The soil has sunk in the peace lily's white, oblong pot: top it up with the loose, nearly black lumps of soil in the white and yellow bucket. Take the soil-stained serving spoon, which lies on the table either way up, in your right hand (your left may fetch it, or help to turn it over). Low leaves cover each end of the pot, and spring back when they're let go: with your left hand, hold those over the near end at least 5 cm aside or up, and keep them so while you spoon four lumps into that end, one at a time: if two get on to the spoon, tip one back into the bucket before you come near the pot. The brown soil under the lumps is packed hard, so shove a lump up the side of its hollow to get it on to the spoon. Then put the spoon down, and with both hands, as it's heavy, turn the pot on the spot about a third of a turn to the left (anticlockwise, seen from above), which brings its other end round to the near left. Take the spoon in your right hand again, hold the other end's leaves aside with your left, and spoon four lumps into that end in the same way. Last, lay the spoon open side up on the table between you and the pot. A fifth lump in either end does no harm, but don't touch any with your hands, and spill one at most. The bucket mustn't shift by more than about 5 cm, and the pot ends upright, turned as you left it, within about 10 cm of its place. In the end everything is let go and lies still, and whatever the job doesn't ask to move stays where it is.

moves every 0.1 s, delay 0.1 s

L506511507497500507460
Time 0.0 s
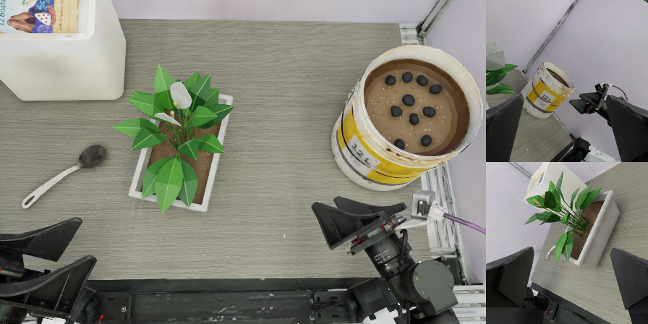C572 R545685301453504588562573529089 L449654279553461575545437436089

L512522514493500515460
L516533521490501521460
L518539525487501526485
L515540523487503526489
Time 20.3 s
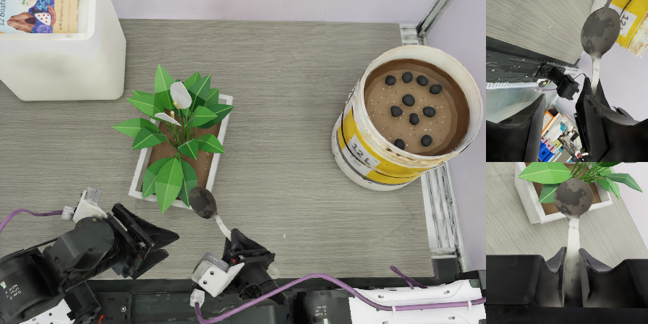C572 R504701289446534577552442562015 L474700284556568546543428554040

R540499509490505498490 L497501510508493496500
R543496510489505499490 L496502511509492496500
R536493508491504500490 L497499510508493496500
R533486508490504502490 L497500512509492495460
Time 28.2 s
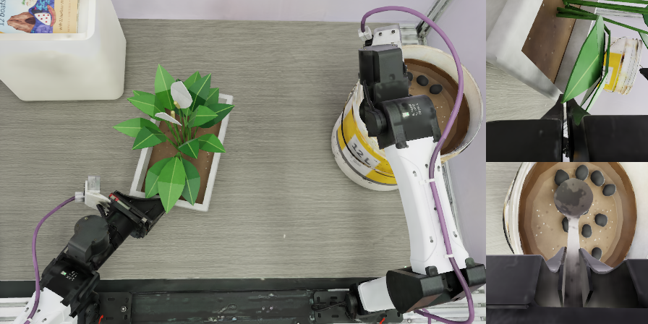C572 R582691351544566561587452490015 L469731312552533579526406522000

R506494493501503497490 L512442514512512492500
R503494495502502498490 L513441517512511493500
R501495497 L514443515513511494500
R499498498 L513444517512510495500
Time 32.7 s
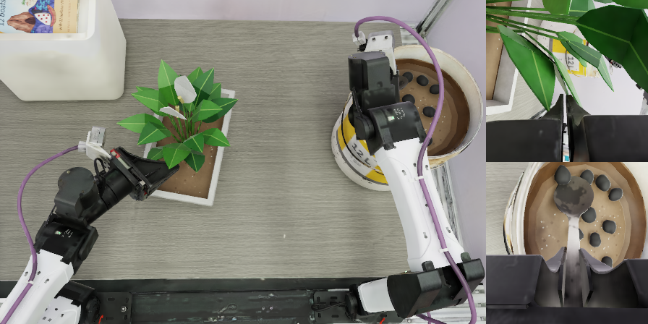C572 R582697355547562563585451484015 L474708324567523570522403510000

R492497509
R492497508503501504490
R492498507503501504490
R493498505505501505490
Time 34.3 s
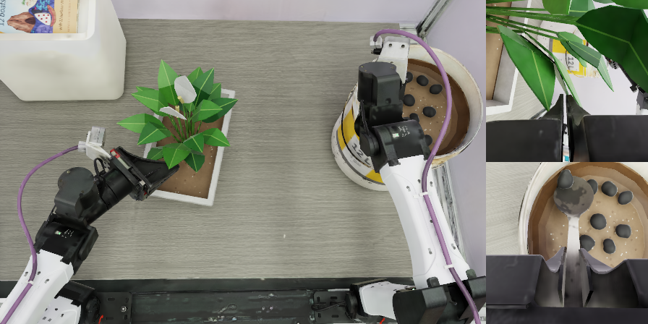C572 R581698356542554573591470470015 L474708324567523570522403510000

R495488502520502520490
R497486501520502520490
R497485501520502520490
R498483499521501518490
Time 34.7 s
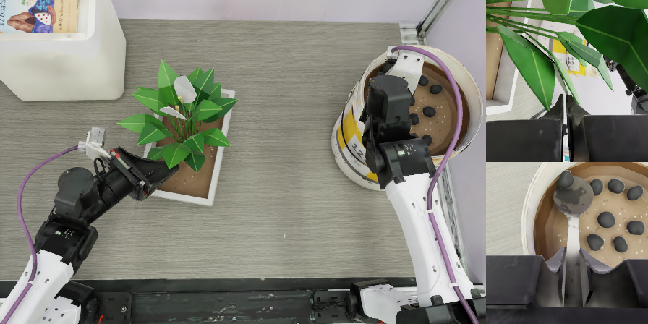C572 R581699355536550579593488465015 L474708324567523570522403510000

R499480498521500515490
R499481499517500511490
R501481498514500507490
R503485497511500504490
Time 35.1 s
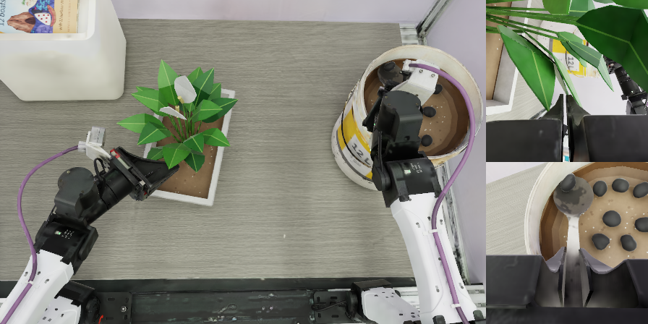C572 R580696354531542585593505464015 L474708324567523570522403510000

R505491494509500502490
R506491491508500501490
R506489491509500500490
R505488494508500500490
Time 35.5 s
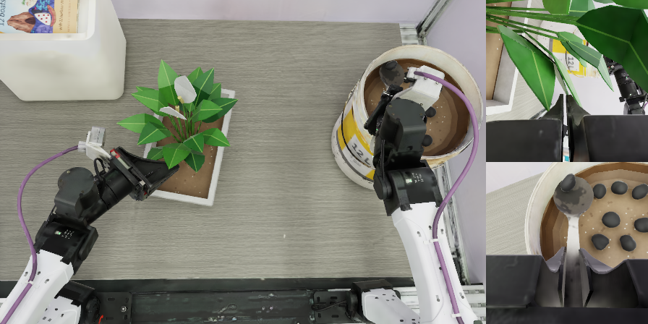C572 R581697353530539587593507465015 L474708324567523570522403510000

R505490496506500500490
R504491499505500500490
R504493499504500500490
R503494499503500500490
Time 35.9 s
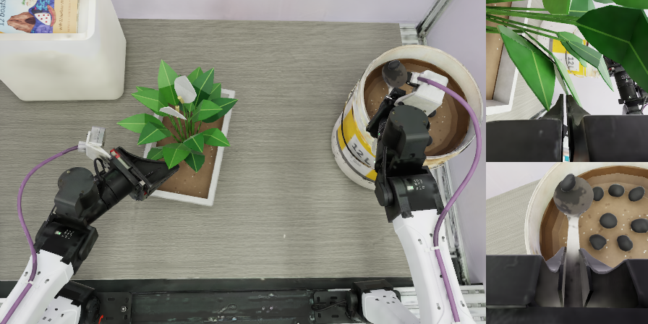C572 R582695352530536588593508465015 L474708324567523570522403510000

R503494498503500500490
R503494498
R502495498
R501497499
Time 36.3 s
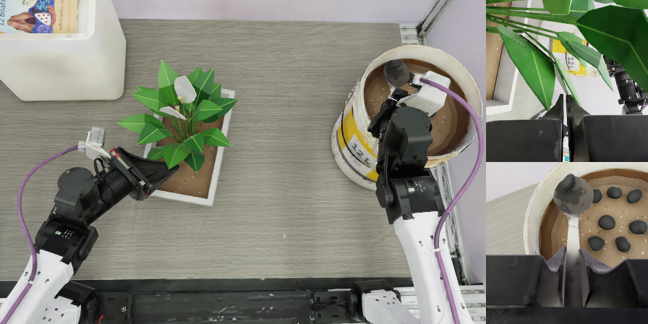C572 R582694351530534589593509465015 L474708324567523570522403510000

hold
R499502501
R500502501
hold
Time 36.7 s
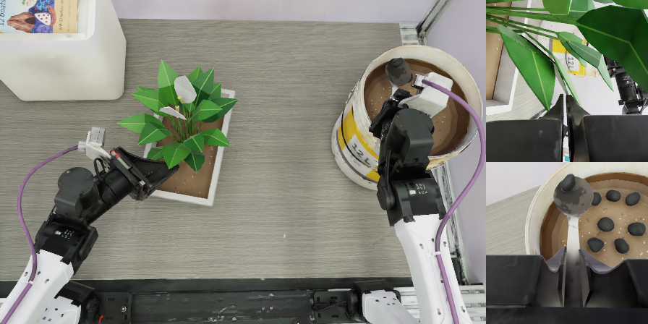C572 R582694351530533589593509465015 L474708324567523570522403510000

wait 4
R497491486498492497490
R493480471497484494490
R486476459498479493490
R478472453501476494490
R473477458502477495490
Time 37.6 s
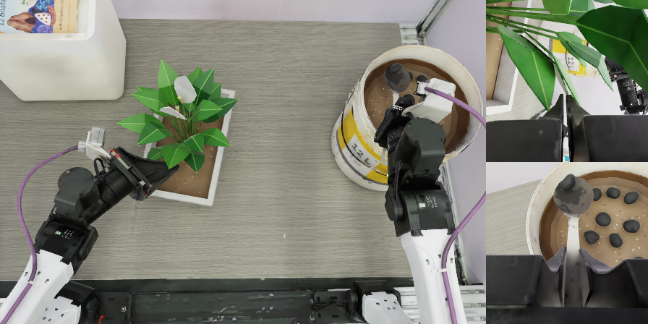C572 R582690345521533592597505476015 L474708324567523570522403510000

R468490462500479497490
R464503465498481498490
R463511465497483499490
R459518465497482499490
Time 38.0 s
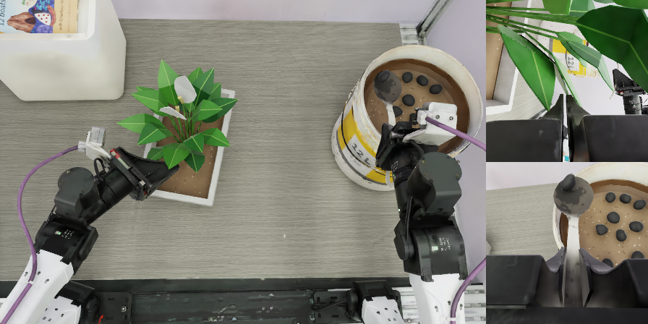C572 R573683333503527596600503496015 L474708324567523570522403510000

R461521466497483500490
R463522470497484500490
R464524472497485500490
R464525474498485500490
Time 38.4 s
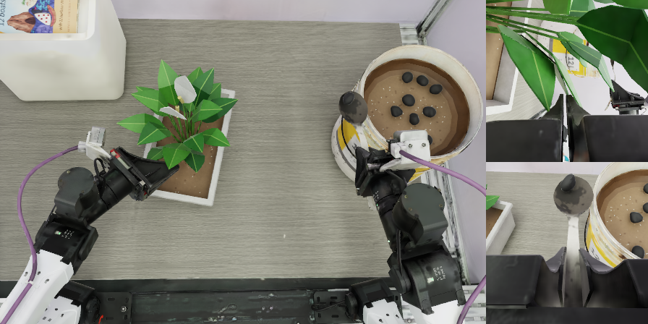C572 R562687324486526596599503513015 L474708324567523570522403510000

R467526476498486500490
R469525477498487500490
R469523479499488501490
R468521480499488501490
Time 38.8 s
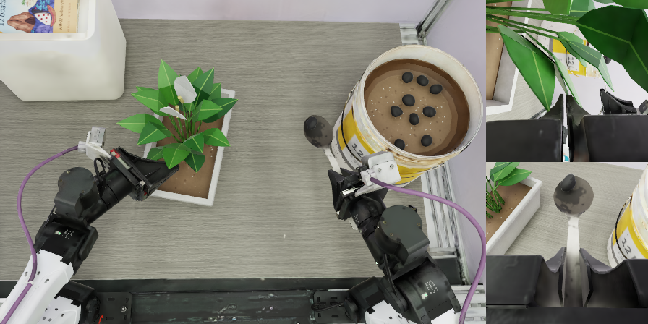C572 R550694316469527591595502532015 L474708324567523570522403510000

R467521481499488502490
R467520482499488502490
R467519482499488503490
R478510488500493503490
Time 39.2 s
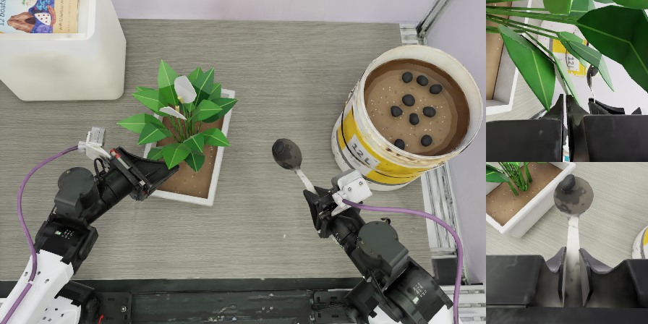C572 R539702309453530583587501549015 L474708324567523570522403510000

R477510488499493503490
R475510486498492502490
R467516481497488501490
R475515486497491500490
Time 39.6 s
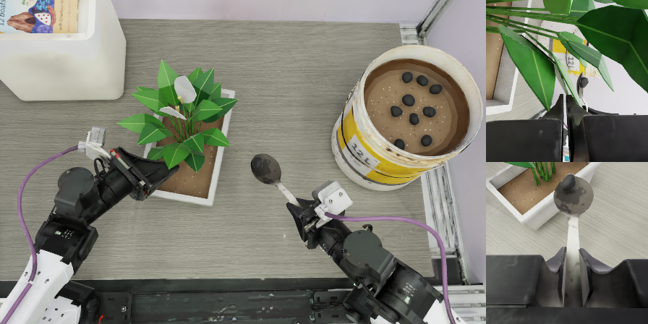C572 R531706304443530576581502559015 L474708324567523570522403510000

R474516488496491499490
R471516489495490498490
R467516487495487497490
R465515495493485492490
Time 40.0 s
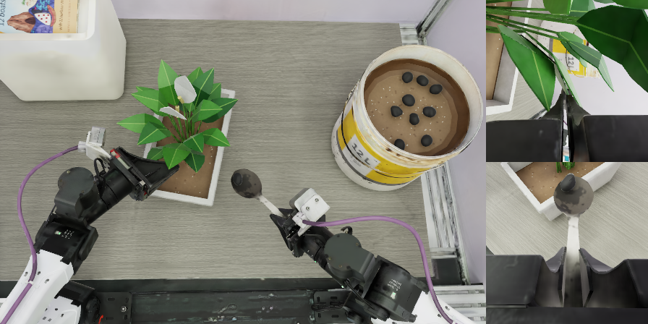C572 R523712300436536568574501568015 L474708324567523570522403510000

R467511505493484487490
R473501515496484483490
R480492522500484480490
R489491520503483478490
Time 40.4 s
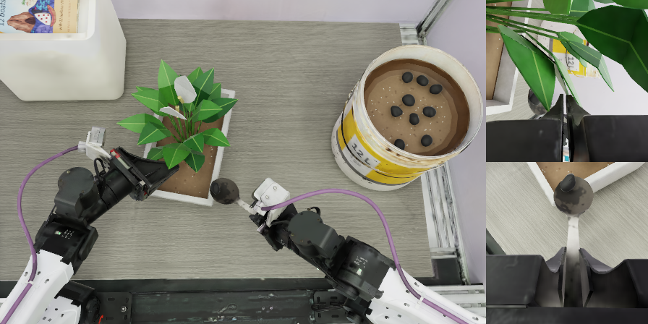C572 R513718305436553555563495577015 L474708324567523570522403510000

R494491517505482478490
R498497509504486482490
R499501506502488484490
R500501504501491487490
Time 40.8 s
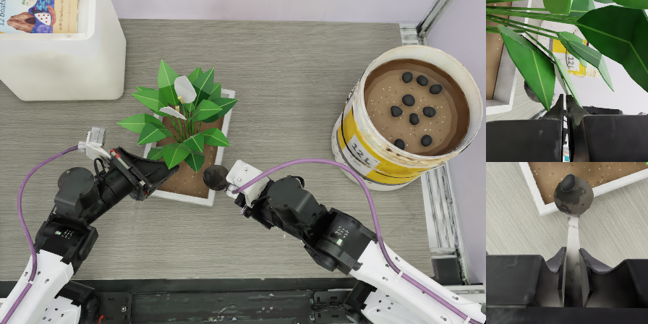C572 R510715311438560551552483584015 L474708324567523570522403510000

R498496506501493489490
R498495507501494492490
R499496505501495493490
R501497502509487488490
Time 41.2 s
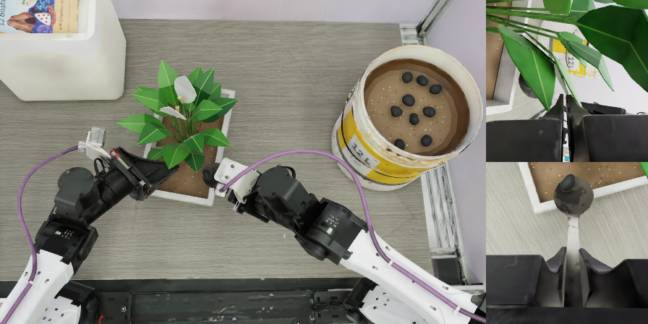C572 R509715314441565548545476586015 L474708324567523570522403510000

R501498499516479483490
R502498497524472478490
R502498497528468475490
R501496495526470477490
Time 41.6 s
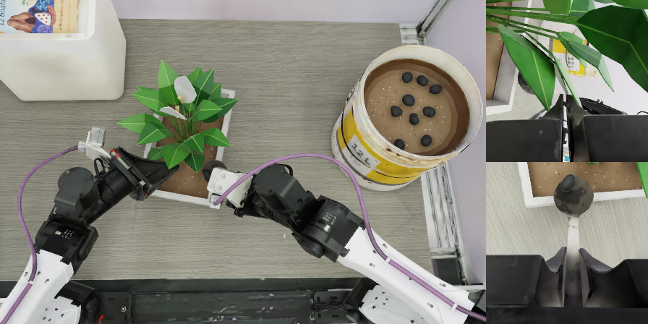C572 R509714315441566547525459588015 L474708324567523570522403510000

R504495496524474479490
R506495497530468475490
R507497496538460469490
R506497495536462470490
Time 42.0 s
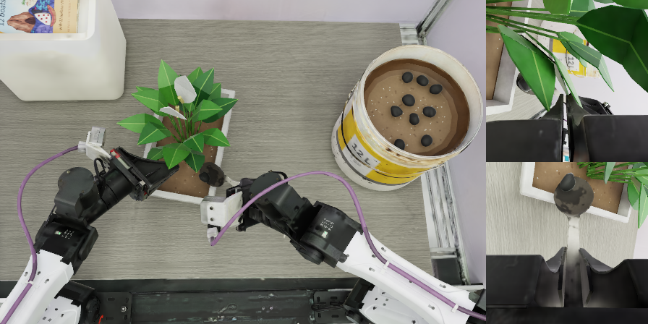C572 R508713315440565546490437577015 L474708324567523570522403510000

R504495496531468475490
R502492498520479484490
R503495498512488490490
R503498497506494494490
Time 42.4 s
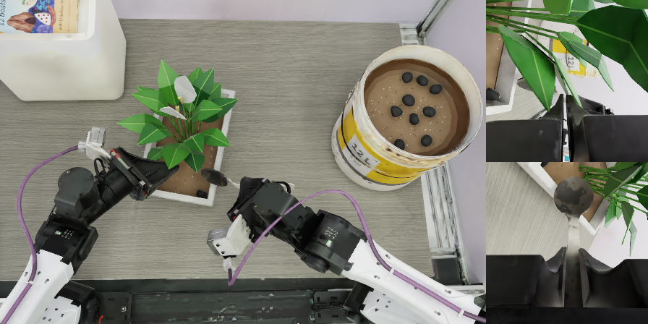C572 R508711315440565546455425548015 L474708324567523570522403510000

R503500496503497496490
R504500496502499497490
R504501496
R504501496
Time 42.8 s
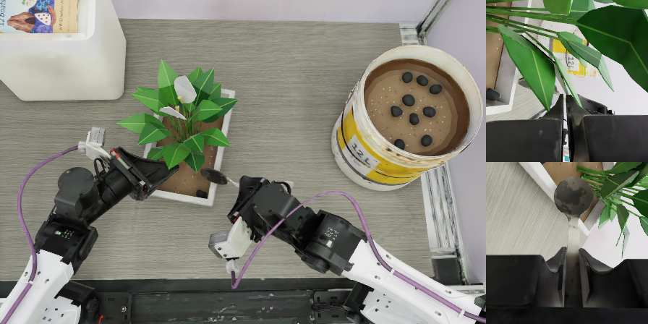C572 R508711315440565546453424545015 L474708324567523570522403510000

R503502496
R503503497
R502504498
R501503499
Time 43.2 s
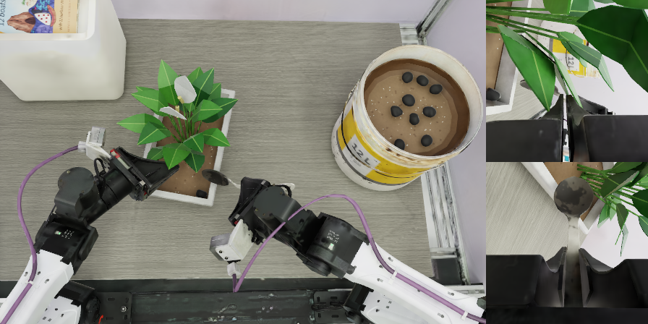C572 R508711314441566547451425544015 L474708324567523570522403510000

hold
hold
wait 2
R501494499500504508490
R503489498501507516490
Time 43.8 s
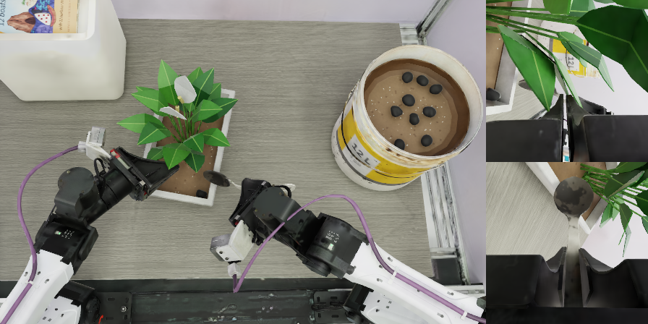C572 R509711314441566547451425545015 L474708324567523570522403510000

R509490494502512523490
R511488492503515528490
R513494485500518527490
R515499481497520525490
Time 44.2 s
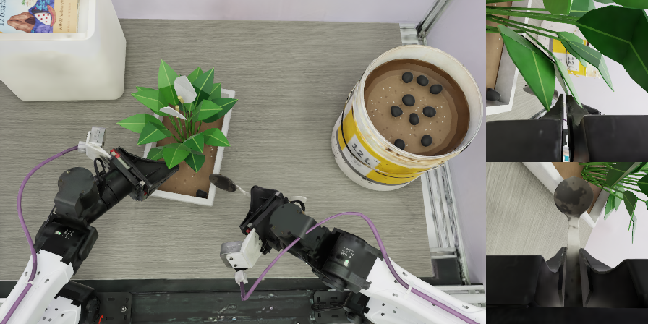C572 R514713310437557552466419548015 L474708324567523570522403510000

R512499485496518521490
R520495486492520517490
R528490488488521514490
R531482492485522514490
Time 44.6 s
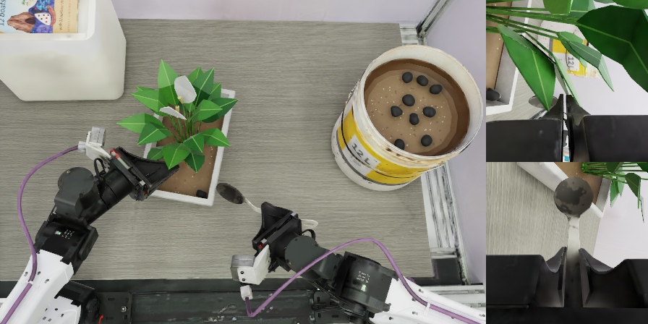C572 R519714302436548559489417555015 L474708324567523570522403510000

R532476497484522513490
R530468505484522513490
R528467510483522513490
R529468514483522513490
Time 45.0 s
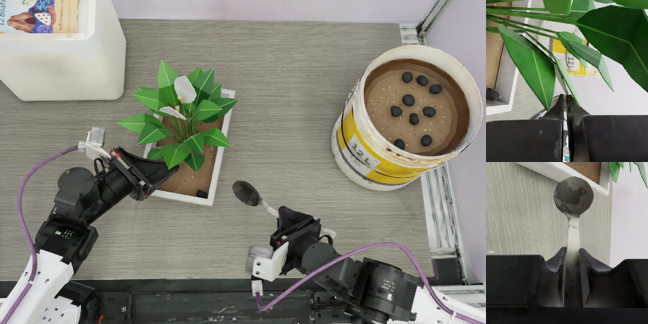C572 R527706301440549564507424565015 L474708324567523570522403510000

R526470513483520513490
R523472511483518514490
R521475511482517514490
R521476511483516515490
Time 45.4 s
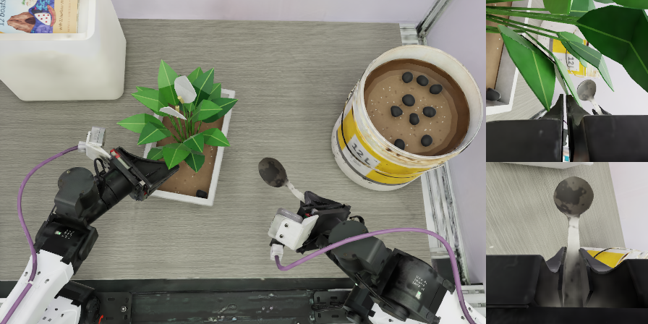C572 R537696306449549571533435569015 L474708324567523570522403510000

R521476510484515516490
R521476510485515517490
R521477510485514517490
R521477511486514518490
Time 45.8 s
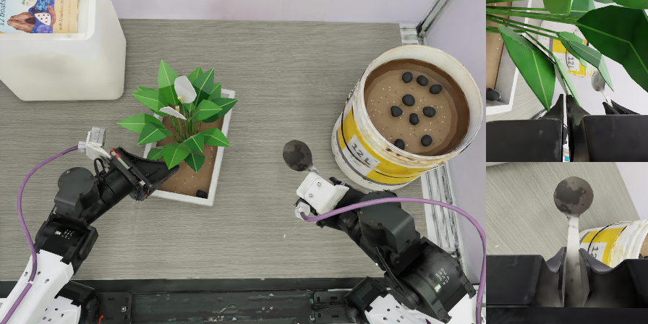C572 R548687311459553575558452566015 L474708324567523570522403510000

R521478511487514519490
R521480512488514520490
R521481513489514520490
R521481514490514521490
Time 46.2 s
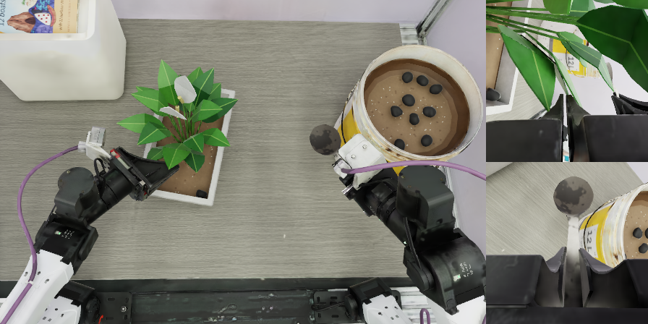C572 R558682316467555576575467557015 L474708324567523570522403510000

R522482515491514521490
R522484516492514521490
R523484516494514521490
R524487518495515522490
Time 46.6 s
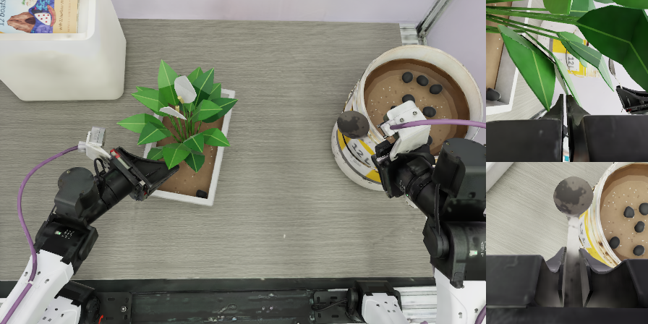C572 R568679321474557578590485541015 L474708324567523570522403510000

R525489519495515522490
R526490520496516522490
R526491521497516522490
R528493522499516523490
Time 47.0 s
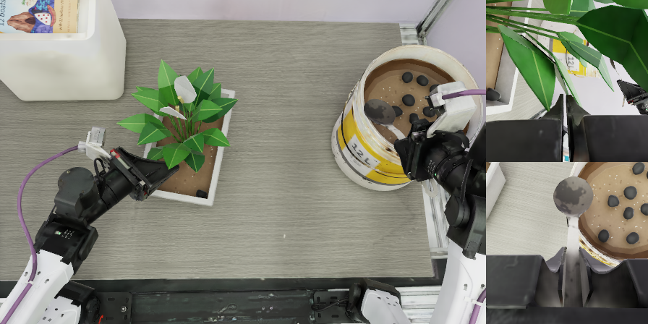C572 R579678326480558579597503522015 L474708324567523570522403510000

R529493523500517523490
R531493525501517522490
R531493528503517521490
R530493528503518520490
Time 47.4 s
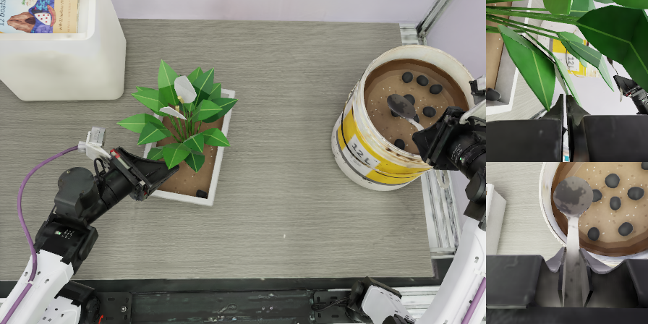C572 R589681331486560579597523500015 L474708324567523570522403510000

R530495528503519520490
R527498527501519520490
R526500526501519519490
R519498520501514514490
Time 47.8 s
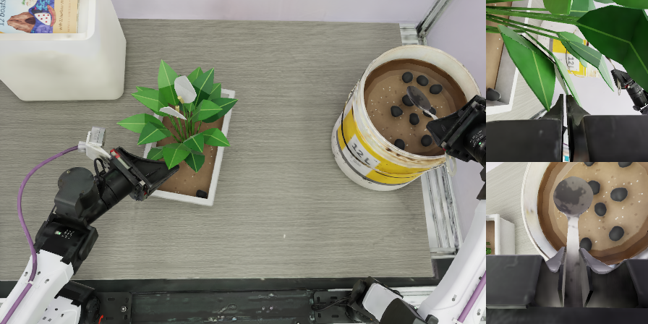C572 R598684337491561579588541478015 L474708324567523570522403510000

R517498518501514512490
R516499516500514511490
R516500516499515510490
R515500514500512508490
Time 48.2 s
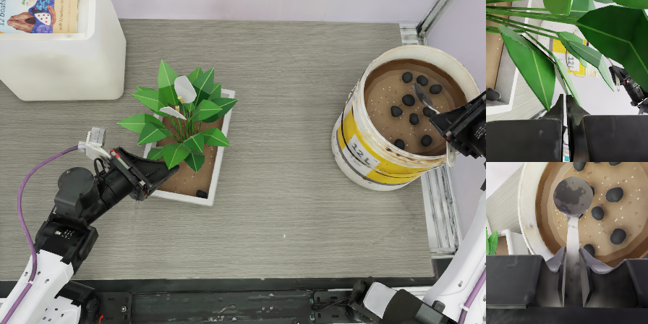C572 R600686339493562578581549468015 L474708324567523570522403510000

R512499512500509506490
R510498511501507504490
R508500512500506504490
R508501513499506504490
